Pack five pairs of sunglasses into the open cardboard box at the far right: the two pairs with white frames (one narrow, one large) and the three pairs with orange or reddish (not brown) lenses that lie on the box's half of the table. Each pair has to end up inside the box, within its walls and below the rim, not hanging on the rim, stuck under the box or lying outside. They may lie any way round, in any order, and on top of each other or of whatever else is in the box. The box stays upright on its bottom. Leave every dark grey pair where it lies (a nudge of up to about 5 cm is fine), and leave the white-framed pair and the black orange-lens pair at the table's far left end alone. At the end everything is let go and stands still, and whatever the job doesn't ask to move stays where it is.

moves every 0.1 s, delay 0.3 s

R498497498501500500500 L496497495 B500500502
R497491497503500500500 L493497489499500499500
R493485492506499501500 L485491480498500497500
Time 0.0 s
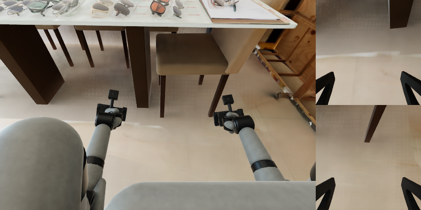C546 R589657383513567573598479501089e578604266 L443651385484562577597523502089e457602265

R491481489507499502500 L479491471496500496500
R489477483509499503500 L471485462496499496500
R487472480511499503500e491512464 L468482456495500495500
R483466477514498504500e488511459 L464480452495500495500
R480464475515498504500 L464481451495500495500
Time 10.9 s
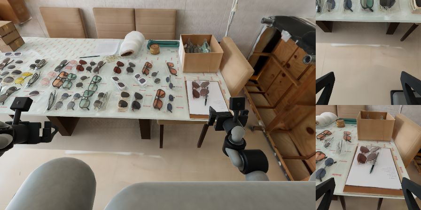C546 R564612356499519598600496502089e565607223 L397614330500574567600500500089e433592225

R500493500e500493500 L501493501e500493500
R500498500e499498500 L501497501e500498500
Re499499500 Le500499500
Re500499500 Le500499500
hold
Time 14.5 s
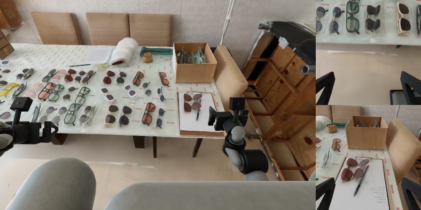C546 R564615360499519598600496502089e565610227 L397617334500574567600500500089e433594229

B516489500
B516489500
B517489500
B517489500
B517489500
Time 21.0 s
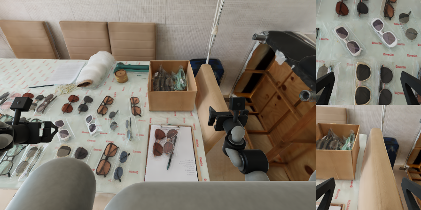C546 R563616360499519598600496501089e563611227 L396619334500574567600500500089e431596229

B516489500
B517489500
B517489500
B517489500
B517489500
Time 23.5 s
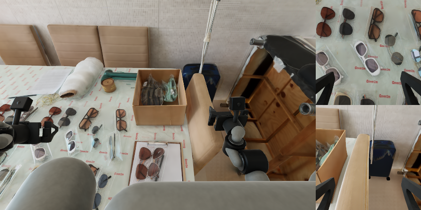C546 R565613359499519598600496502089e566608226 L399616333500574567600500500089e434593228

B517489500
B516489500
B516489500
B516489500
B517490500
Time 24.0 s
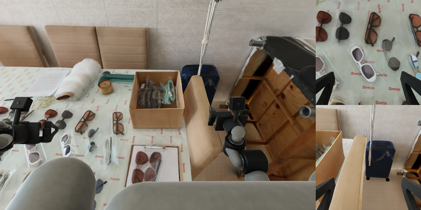C545 R565614361497519598600496504089e569609228 L399617332499574567600500502089e437594227

B517490500
B517489500
B517489500
B516489500
B516489500
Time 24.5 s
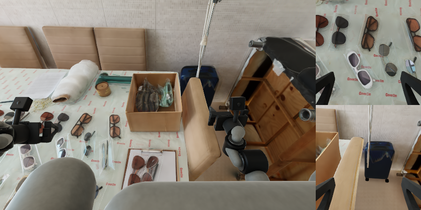C545 R563613360500519598600496500089e562608227 L396616336501574567600500499089e430593231

B516489500
B517489500
B517489500
B517489500
B512492500
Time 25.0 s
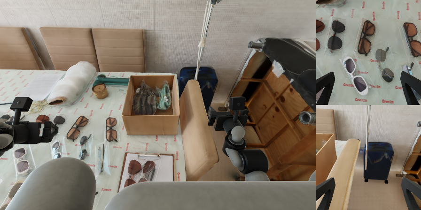C546 R564614360500519598600496501089e564609227 L397617335500574567600500500089e432594229

B508495500
B504497499
hold
hold
hold
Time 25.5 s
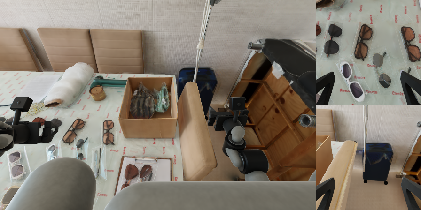C546 R565616359500519598600496501089e565611226 L399618335500574567600500499089e433596229

L498504499498497500500
L496508498497494500500
L490523496495489498500
L483537493493484497500
L478547491490479496489
L477547491489476496489
L480537494490477497484
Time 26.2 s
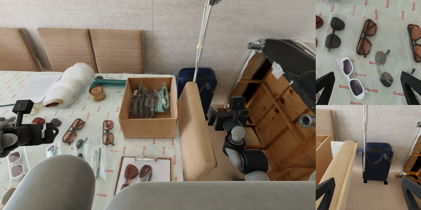C546 R565616359500519598600496501089e565611226 L396625333495578563600499509089e435597232

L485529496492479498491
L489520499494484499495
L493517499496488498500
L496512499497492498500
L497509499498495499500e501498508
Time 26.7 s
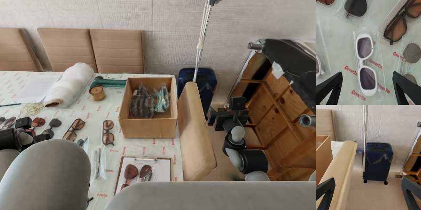C546 R565616359500519598600496501089e565611226 L385645329478587543589500546068e443603245

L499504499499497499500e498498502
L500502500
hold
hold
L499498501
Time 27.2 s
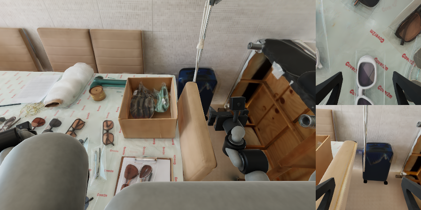C546 R565616359500519598600496501089e565611226 L384650328476590537583500555068e445604251

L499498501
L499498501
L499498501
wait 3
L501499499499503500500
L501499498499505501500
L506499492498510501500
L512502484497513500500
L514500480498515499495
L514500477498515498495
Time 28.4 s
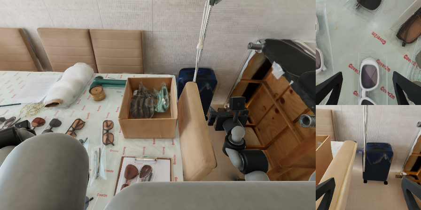C546 R565616359500519598600496501089e565611226 L383649328476590537585502552068e443603249

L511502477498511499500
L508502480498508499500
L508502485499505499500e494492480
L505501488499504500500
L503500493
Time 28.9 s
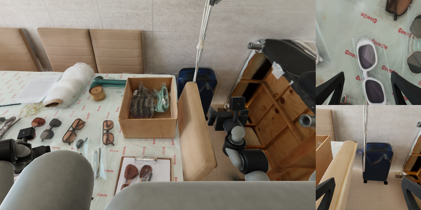C546 R565616359500519598600496501089e565611226 L388650319485591538594502533063e437600234

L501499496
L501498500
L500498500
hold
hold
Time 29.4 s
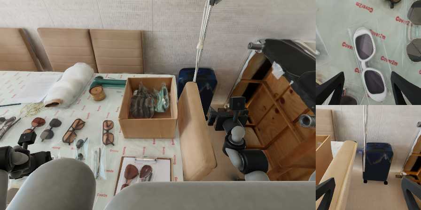C546 R565616359500519598600496501089e565611226 L390651315487592538596501529063e435598229

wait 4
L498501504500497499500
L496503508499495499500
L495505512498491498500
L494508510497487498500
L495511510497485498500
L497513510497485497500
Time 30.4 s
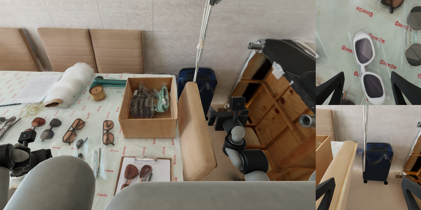C546 R565616359500519598600496501089e565611226 L389651318487592538595500532063e436599232

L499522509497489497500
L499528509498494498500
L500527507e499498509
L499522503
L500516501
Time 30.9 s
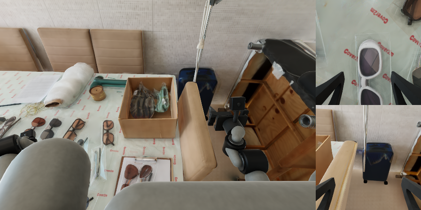C546 R565616359500519598600496501089e565611226 L386658322483594531586499551063e441603246

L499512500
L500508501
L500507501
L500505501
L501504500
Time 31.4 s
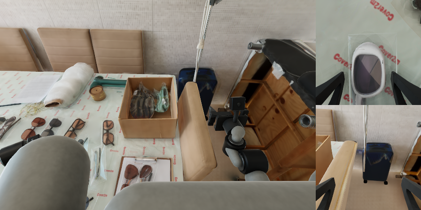C546 R565616359500519598600496501089e565611226 L386668323483594530585499552063e441603248

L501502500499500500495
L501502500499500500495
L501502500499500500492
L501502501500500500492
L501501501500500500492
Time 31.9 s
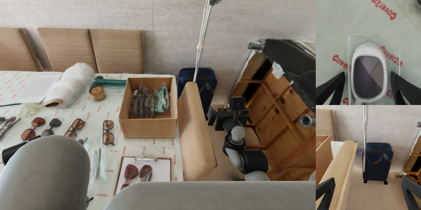C546 R565616359500519598600496501089e565611226 L386669323483594530585499552059e441602248

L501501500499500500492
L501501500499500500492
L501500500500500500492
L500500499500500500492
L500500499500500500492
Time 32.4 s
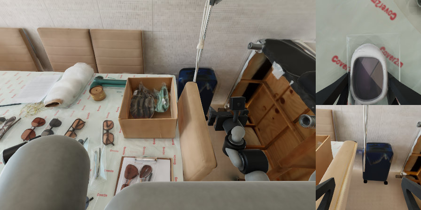C546 R565616359500519598600496501089e565611226 L386670323482594530585499552044e441602248

L500499500500500500492
L500499500500500500495
L500491500500501500495
L500484500501502501506
L503468504503504502500
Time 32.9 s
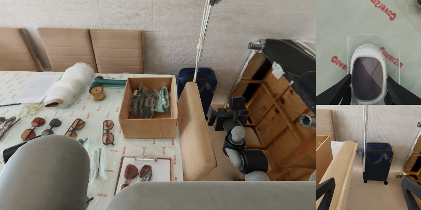C546 R565616359500519598600496501089e565611226 L386670323482594530585499552038e441602248

L506457506504506502500
L518449517507511503500
L528447525509515504500
L540452532510517504500
L543458534511517504500
